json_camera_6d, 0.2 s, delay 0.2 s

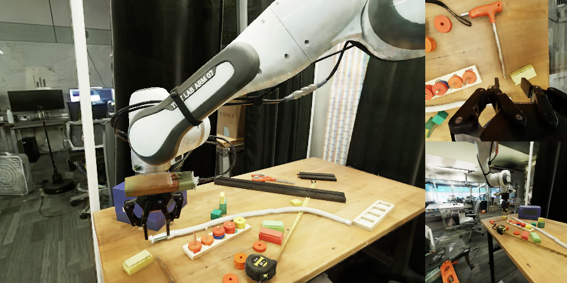R -136 224 597, 2 97 22, -96 8 -28, 44. Camera 448, -3 -97 -24
{"arm": {"position": [-0.136, 0.224, 0.597], "rotation": [0.294, 0.206, -0.933, -0.956, 0.085, -0.282], "gripper": 0.044}}

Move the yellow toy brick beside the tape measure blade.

{"arm": {"position": [-0.166, 0.229, 0.599], "rotation": [-0.085, 0.225, -0.971, -0.996, 0.008, 0.088], "gripper": 0.058}}
